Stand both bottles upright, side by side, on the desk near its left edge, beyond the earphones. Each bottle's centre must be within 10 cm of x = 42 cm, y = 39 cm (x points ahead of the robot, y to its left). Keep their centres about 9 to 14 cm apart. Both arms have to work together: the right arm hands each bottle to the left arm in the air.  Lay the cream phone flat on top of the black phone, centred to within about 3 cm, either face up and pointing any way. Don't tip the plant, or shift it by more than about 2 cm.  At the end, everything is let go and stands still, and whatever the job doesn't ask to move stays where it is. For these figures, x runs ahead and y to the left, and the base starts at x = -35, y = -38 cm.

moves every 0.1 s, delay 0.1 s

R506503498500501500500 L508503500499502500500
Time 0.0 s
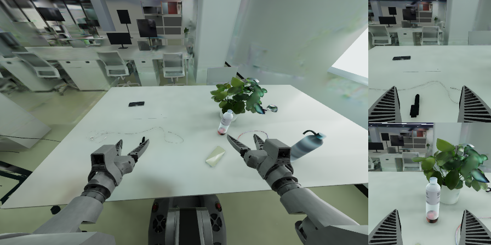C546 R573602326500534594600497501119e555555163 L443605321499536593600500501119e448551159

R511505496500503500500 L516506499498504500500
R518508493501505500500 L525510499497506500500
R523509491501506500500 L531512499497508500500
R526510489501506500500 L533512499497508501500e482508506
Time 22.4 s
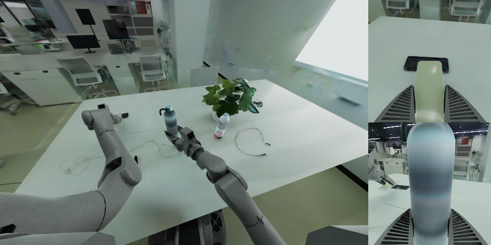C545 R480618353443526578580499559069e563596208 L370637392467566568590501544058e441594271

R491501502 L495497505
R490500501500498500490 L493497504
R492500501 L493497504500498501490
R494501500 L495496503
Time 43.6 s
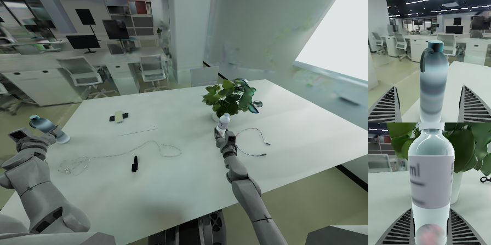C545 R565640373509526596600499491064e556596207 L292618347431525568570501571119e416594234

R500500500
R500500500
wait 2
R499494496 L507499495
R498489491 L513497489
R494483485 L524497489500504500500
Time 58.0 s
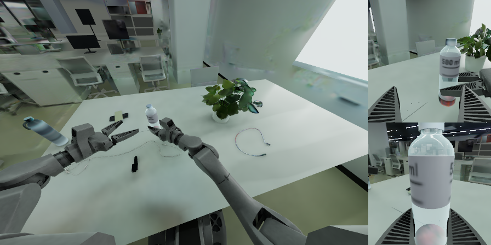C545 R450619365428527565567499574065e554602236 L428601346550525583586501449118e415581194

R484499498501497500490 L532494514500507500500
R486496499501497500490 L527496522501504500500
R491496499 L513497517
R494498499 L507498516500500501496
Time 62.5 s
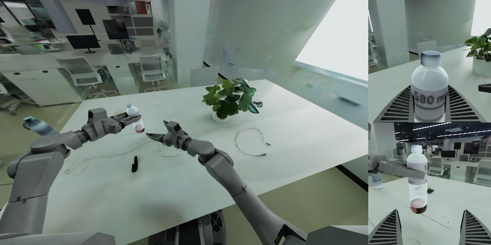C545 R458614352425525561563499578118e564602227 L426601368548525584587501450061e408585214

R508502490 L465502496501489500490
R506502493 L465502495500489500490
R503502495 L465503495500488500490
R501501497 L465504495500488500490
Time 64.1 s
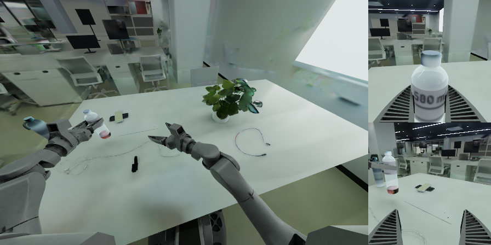C545 R461615349425526561563499578118e567601223 L367605360487525596599501513061e422591206

L463502496501488500490
L463502496501488500490
L463501496500488500490e500503508
L463500496500489500490e499503509
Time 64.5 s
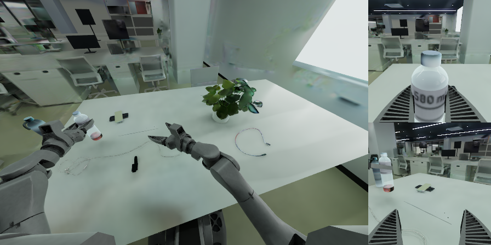C545 R461615349425526561563499578118e567601223 L352607358471525592596501529061e424593209

L464501496501489500490
L463501496501488500490
L463500496501488500490
L462500496500489500490
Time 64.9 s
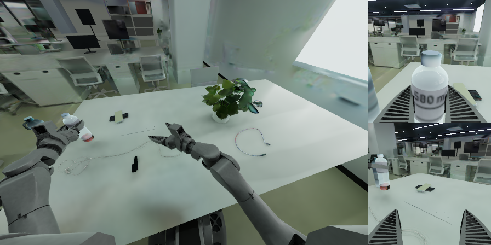C545 R461615349425526561563499578118e567601223 L337608356457525587590501545061e425595214

L463501496500489500490
L463504497500489501490
L464507498501490501490
L469508500501492500490
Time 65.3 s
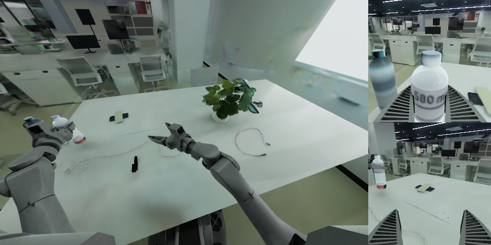C545 R461615349425526561563499578118e567601223 L323611353444526579582501558061e424596221

L474508501501494500490
L479506501501495501490
L487501500501497501490
L490501501
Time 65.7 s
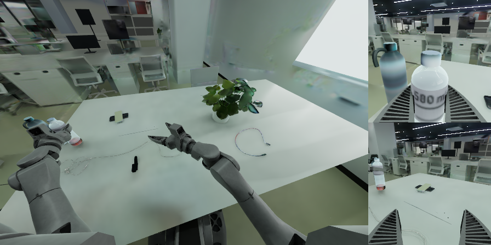C545 R461615349425526561563499578118e567601223 L314615353438526574577501564061e423597226

L489503501500499501490
L490504501
L492501502501499501490
L494500501
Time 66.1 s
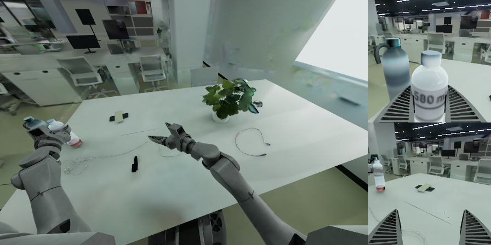C545 R461615349425526561563499578118e567601223 L310618353437526573576501565061e422596228

L495500501
L494500500500499501490
L494499501
L494499501
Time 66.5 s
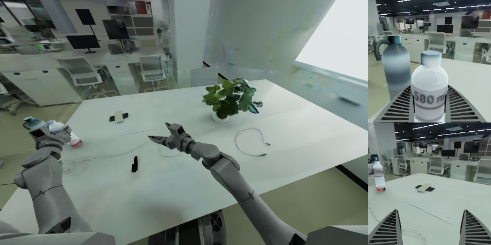C545 R461615349425526561563499578118e567601223 L309620354436526573575501566061e421596229

L495499500
L497499500
L498499500
L498499499
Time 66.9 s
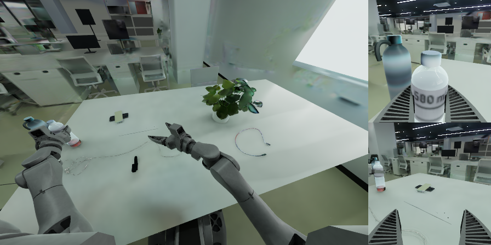C545 R461615349425526561563499578118e567601223 L308620354436525573575501566061e421596229

L499499499
L499499499
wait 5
L500499500500499500540
L500499500500499500540
L500499501501500500536
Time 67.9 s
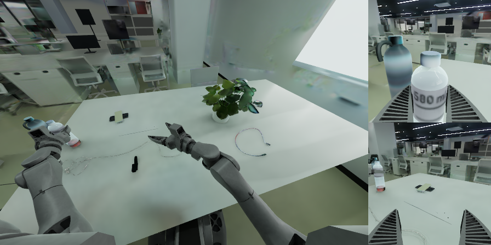C545 R461615349425526561563499578118e567601223 L307620353435525572575502566079e421596229

L501500501500500500510
hold
hold
hold
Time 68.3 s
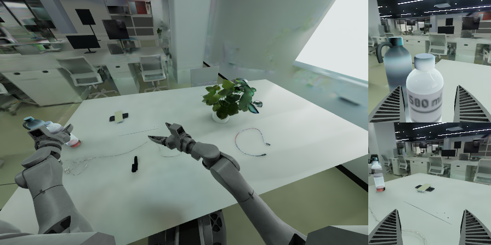C545 R461615349425526561563499578118e567601223 L307619354435525572575502566100e421596229

hold
L505500495500500500520
L509499489500500500520
L514499481500500500511
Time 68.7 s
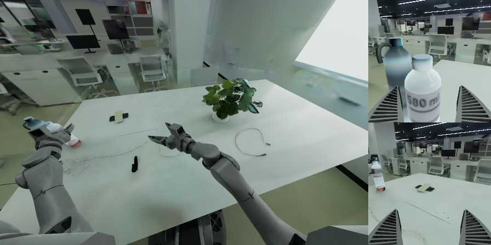C545 R461615349425526561563499578118e567601223 L309619353435524572575501566113e422597228

L517498476
L519494476
L518491477
L515485480
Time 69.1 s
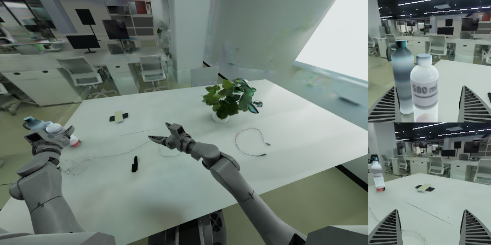C545 R461615349425526561563499578118e567601223 L316616345435524572575502566119e428598221

L513481483
L511477486
L510475488
L506485492
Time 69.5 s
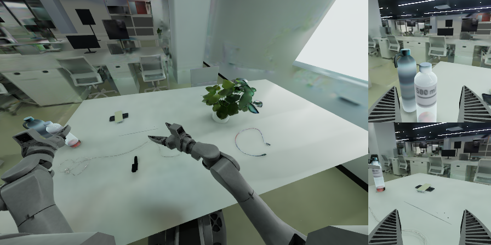C545 R461615349425526561563499578118e567601223 L321607339435524572575502566118e432598215

L502496497
L500502499
hold
hold
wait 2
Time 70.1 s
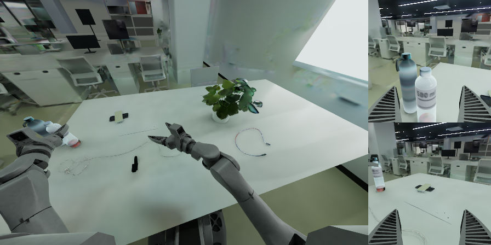C545 R461615349425526561563499578118e567601223 L322605338435524572575502566118e432597214

hold
hold
hold
hold
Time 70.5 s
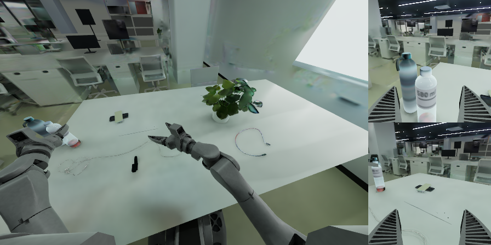C545 R461615349425526561563499578118e567601223 L322605338435524572575501566119e432597214

hold
hold
hold
hold
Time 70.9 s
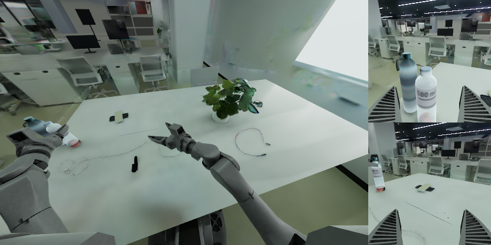C545 R461615349425526561563499578118e567601223 L322605338435524572575501566119e432597214

done
